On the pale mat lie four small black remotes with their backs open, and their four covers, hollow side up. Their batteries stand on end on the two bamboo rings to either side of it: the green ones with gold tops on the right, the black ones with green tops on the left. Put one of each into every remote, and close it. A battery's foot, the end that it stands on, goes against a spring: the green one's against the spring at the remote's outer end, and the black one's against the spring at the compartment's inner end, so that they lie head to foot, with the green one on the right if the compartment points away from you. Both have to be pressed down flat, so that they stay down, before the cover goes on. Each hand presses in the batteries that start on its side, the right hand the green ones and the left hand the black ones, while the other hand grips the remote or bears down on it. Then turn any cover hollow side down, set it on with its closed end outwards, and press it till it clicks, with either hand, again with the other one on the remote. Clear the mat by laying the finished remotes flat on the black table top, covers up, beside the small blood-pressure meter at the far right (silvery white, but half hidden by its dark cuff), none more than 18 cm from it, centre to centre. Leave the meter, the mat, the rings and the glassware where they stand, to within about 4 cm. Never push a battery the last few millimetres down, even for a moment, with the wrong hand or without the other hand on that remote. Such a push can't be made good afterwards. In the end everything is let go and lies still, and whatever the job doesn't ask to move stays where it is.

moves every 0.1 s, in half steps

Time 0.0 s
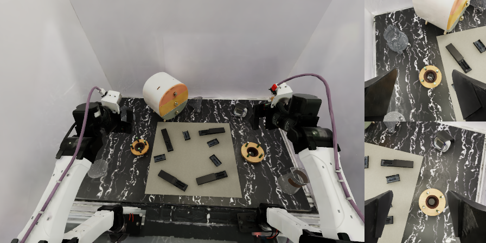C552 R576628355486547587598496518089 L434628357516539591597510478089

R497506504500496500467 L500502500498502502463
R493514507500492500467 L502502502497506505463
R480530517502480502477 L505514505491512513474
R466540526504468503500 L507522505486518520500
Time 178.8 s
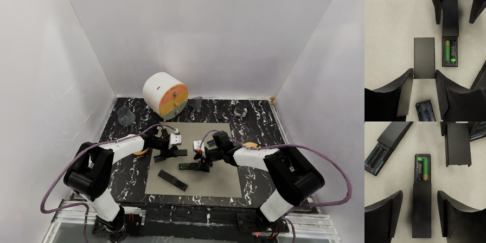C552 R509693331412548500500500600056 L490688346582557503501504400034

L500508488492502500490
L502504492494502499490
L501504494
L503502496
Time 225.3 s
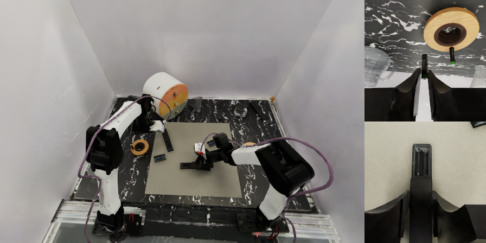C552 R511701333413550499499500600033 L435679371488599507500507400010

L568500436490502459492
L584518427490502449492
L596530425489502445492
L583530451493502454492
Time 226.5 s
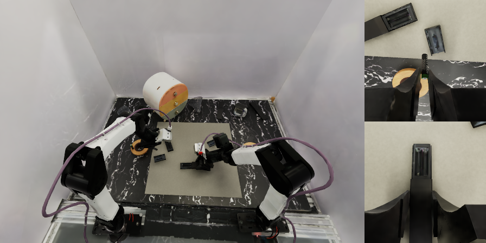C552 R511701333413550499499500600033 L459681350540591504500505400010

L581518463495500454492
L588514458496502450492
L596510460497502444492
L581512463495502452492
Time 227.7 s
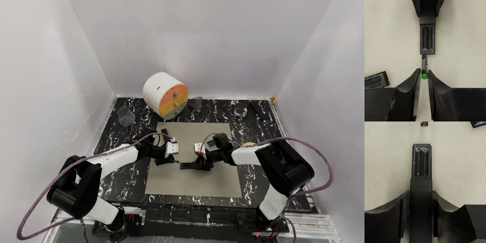C552 R511701333413550499499500600033 L485687335580560504502504400010

L549516487494502478492
L542522484493504482492
L536526485491504486492
L530532482490504490492
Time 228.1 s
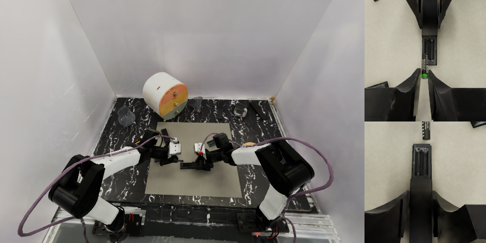C552 R511701333413550499499500600034 L491687335584554506503507400010

L528534481489506492492
L526536481489506494492
L524536482489504494492
L520536482489504496492
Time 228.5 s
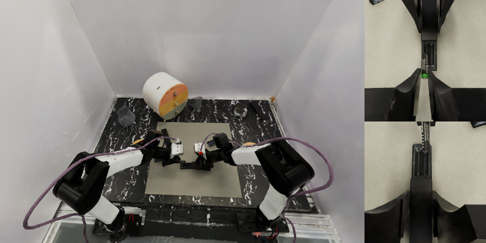C552 R511701333413550499499500600034 L493689335584553506503506400010

L516530481491504496492
L512528482491504496492
L508528481491504496492
L508528481490504498492
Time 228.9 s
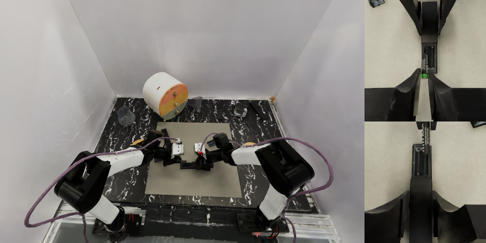C552 R511701333413550499499500600034 L494689335585552506503507400010

L506530481488504498492
L506530479488504498492
L506526481488504498492
L505512485493504496492
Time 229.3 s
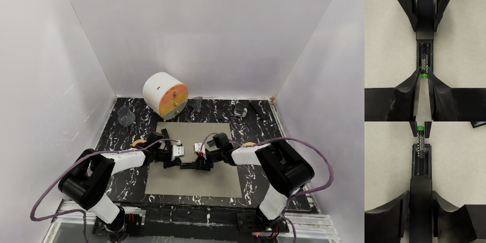C552 R511701333413550499499500600034 L494693334585553503502502400010

L507498493
L504494499
hold
hold
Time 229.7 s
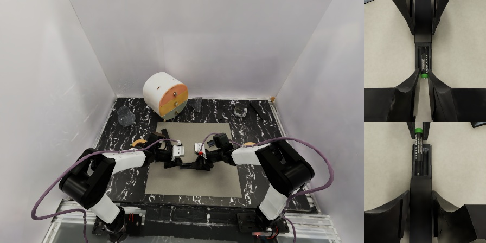C552 R511701333413550499499500600034 L495693333586551502501502400010

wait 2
L500504498
L500508498
L504512499
L508514500
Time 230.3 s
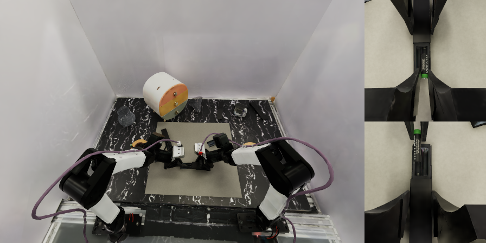C552 R511701333413550499499500600034 L496693332586551501500501400010

L508512502
L510512502
L509512506
L511512506
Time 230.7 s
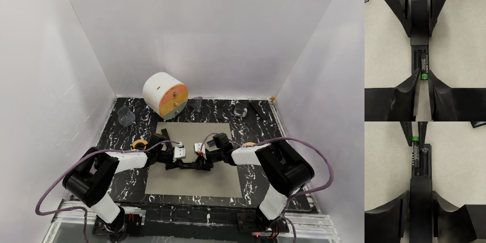C552 R511701333413550499499500600034 L497695332586551500500501400010

L509514508
L505512507
L501510506501496504492
L499510506499496504492
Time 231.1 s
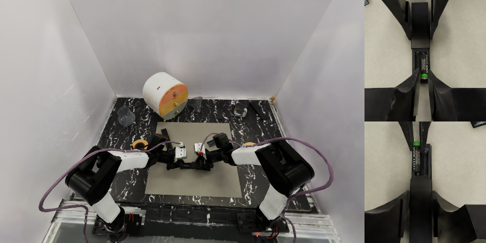C552 R511701333413550499499500600034 L498695332587550500499501400010

L497508504499496504492
L497508505499496506492
L497508504499496506492
L497508504501496506492
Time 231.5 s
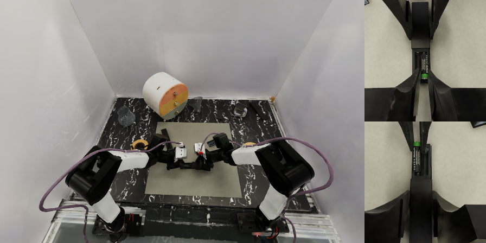C552 R511701333413550499499500600034 L499696332587550500500501400010

L497506504
L497504504
L497502504
hold
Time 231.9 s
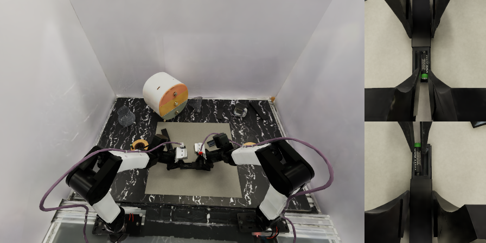C552 R511701333413550499499500600034 L498697332585552501501501400010

hold
hold
L502496502
L502496502
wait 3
L502496502500500498514
L502498502500500498506
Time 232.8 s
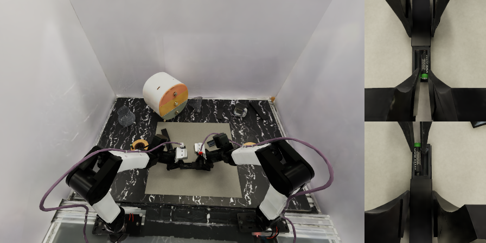C552 R511701333413550499499500600034 L498697332585552501501501400014

L502498502500500498505
hold
hold
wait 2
L502498502500500498493
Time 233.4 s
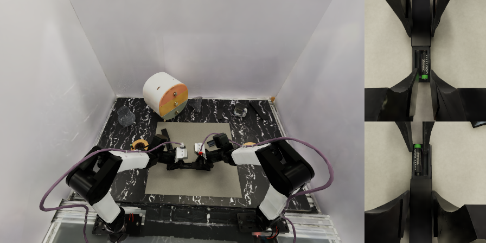C552 R511701333413550499499500600034 L498697332585552501501501400014

L500498502500500498493
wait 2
L502496500
L502496500
L504502499
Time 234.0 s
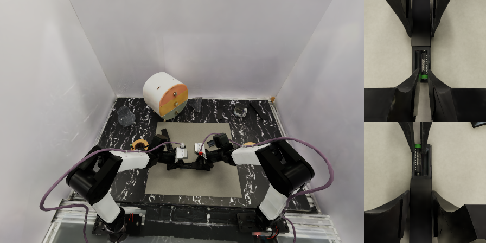C552 R511701333413550499499500600034 L498697332585552502501501400010

L507504497500500500500
L509510496498500502500
L509512496
L511516496497500504500
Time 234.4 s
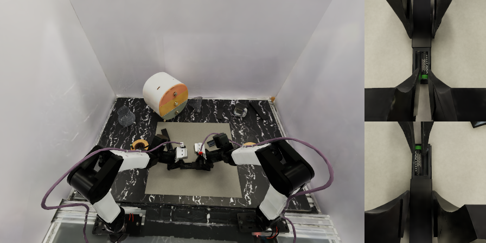C552 R511701333413550499499500600034 L499697333586551501502500400010

L513520494
L513520494
L511518494
L512516492
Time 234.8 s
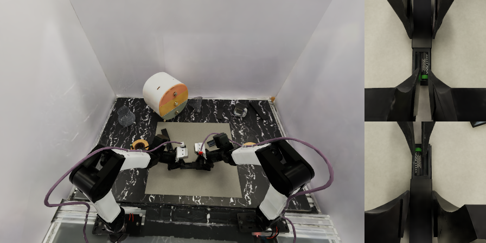C552 R511701333413550499499500600034 L499698333586551501502499400010

L510516492
L510516492499502506500
L510516492501502506500
L510516492501502506500
L508516491501502506500
L510514492501502506500
L508516491501502506500
L510516492501502506507
L510514492501502506507
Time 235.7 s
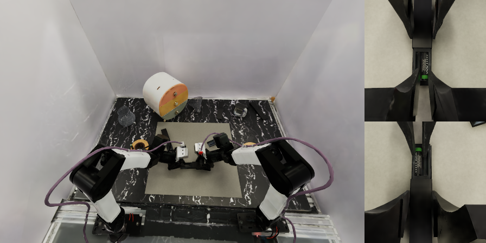C552 R511701333413550499499500600034 L500698333586551501502499400013

L508516491501502506506
L502516490498502508500
L497516493498500508500
L495514493497498505500
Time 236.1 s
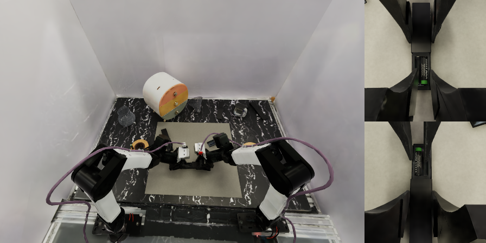C552 R511701333413550499499500600034 L501698333586551501501500400016

L498498498501498504500
L500482502506498501500
L500458510511498494500
L500446512514498493500
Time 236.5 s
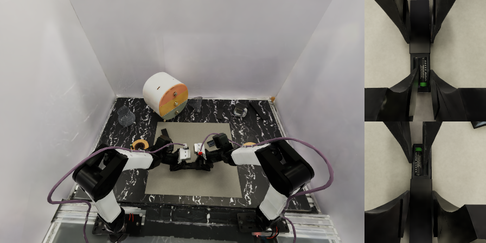C552 R511701332413550499498500600034 L502699332585553501501500400016

L500450510512500492500
L500460508509500494500
L499470506507500493500
L499474506505500495500
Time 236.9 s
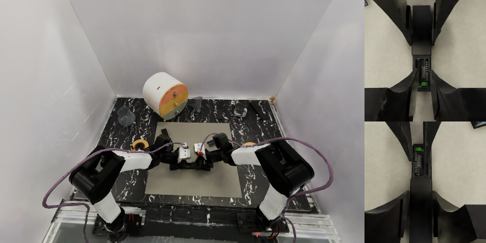C552 R511701332413550499498500600034 L502697332586552502501502400016

L499474506505500495500
L499474506505500495500
L499474506505500495500
L499474506505500495500
L499478506505500495500
L499488504
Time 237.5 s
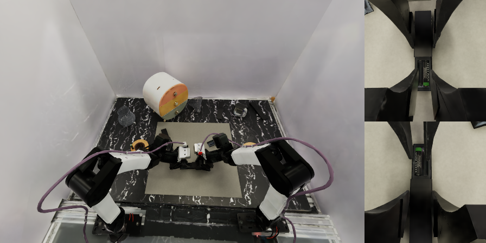C552 R511701332413550499498500600034 L502694333586550503501504400016

hold
hold
hold
L500502498500502500490
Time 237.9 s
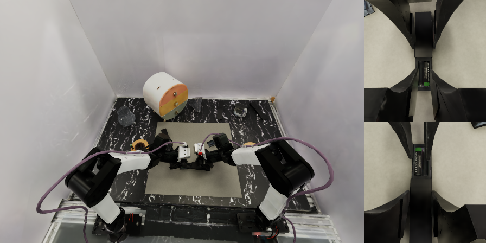C552 R511701332413550499498500600034 L502693333586550503501505400014

L500502498500502500490
L498512498498502502494
L497520495495500503500
L495532493491500504500
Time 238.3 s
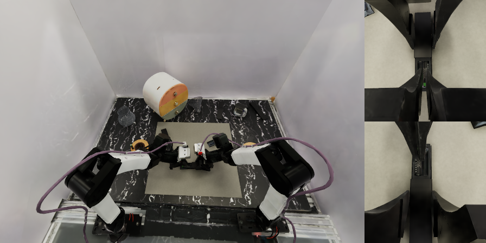C552 R511701332413550499498500600034 L502693333587550503501505400002

L493544493489500506500
L492550490486500507500
L492548490488500508500
L493532495493500505500
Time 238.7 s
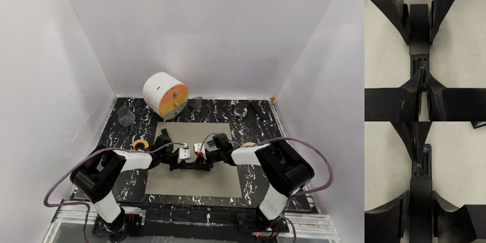C552 R511701332413550499498500600034 L502697332586552500500500400002

L495526497493498505500
L495526497495498505500
L495526497495498505500
L495526497495498505500
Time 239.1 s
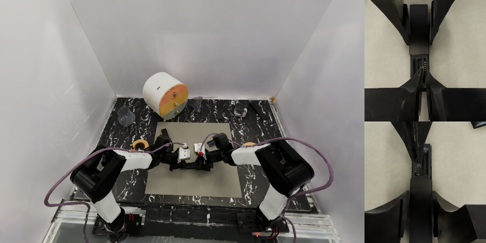C552 R511701332413550499498500600034 L502697332586551500500500400002

L495526497495498505500
L496510499499498504500
L497494505504496503500
L496476511510494500500
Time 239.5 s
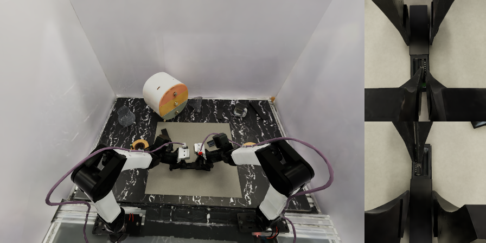C552 R511701332413550499499500600034 L502697332587550499499499400002

L495458517515494497500
L484454517514494493500
L475456513510496490500
L468470508506496489500
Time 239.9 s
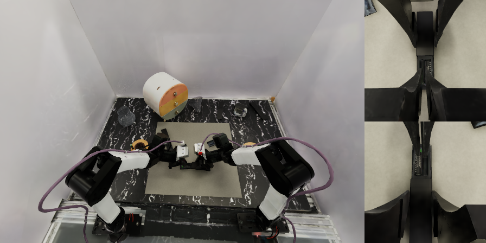C552 R511701332413550499499500600034 L500693334588548503502504400002

L465482499502500490500
L473486493500502490500
L483480493502504488500
L485482491502504490500
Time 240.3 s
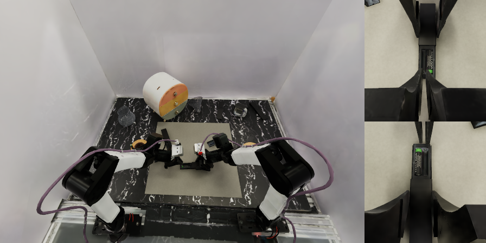C552 R511701332413550499499500600034 L496694334589546504504500400002

L487484491502504490500
L485486493504504491500
L487486493504504491500
L493486495504504493500
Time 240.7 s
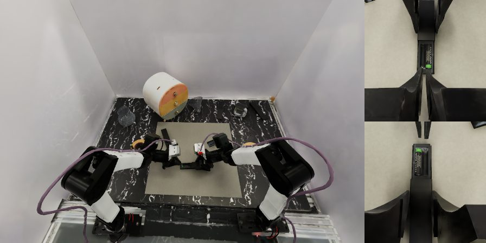C552 R511701332413550499499500600034 L493694334590544503504499400002

L499484496505504493500
L501484494505504495500
L501484496505504495500
L501484496505502495500
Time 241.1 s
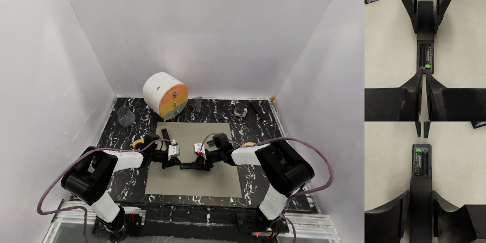C552 R511701332413550499499500600034 L493694334590543502503499400002

L501486496505502497500
L500488498
L500492500
hold
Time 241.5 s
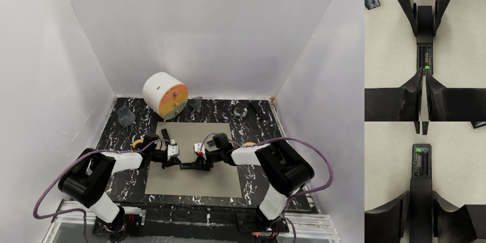C552 R511701332413550499499500600034 L493692333591542502502501400002

hold
hold
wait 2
R500484500500500500527
R500468500500500500527
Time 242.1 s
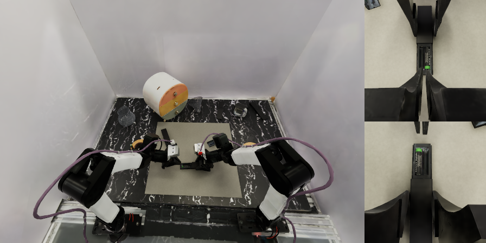C552 R511701332414551498499502600047 L493692333591542502502501400002

R500468500500500500524 L500502500500500500540
R495464507 L500502500500500500540
R491466515507500504500 L502504498500500500540
R491470516509500504500 L502504498500500498516
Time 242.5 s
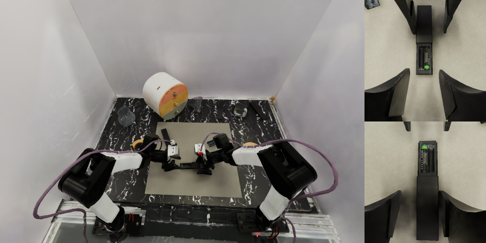C552 R512700330415552496499505600060 L493692333591542502502501400050

R492470521509502506500 L504504499500502498511
R490470520511502506500 L508504500
R490472520509502506500 L508504500
R491476516507500504500 L510506500
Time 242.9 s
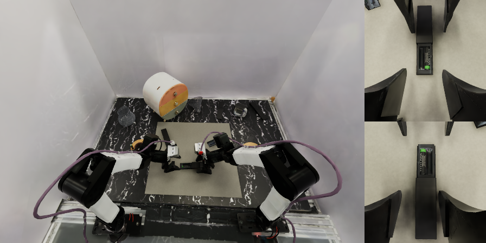C552 R511698331414551498499503600060 L493692333591541503502502400056

R497478516505502503500 L508512500
R506482509 L508518500496500497500
R522476502501502496500 L508528500
R533470498498500491500 L509536496
